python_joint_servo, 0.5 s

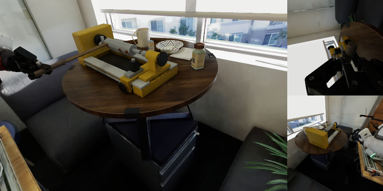R joints 31 -16 19 -163 -65 96 67, 337 28 138, 50 -83 -25, 1 29 -96, 20. Camera 218 -588 370, 54 59 -60, 67 -73 -11
arm.servo_j([0.549, -0.279, 0.338, -2.844, -1.132, 1.669, 1.171])
arm.gripper.move(0.020)

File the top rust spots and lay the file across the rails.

arm.servo_j([0.490, -0.022, 0.311, -2.801, -1.258, 1.709, 1.401])
arm.gripper.move(0.000)
